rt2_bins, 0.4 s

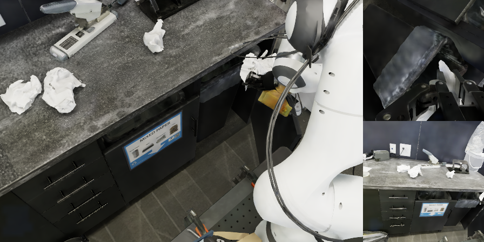R 469 -341 -47, 70 13 -70, 52 58 63, 17. Camera 6 334 942, 42 -32 -85, -61 -79 0

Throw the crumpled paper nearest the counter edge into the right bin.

0 144 118 94 112 117 140 255
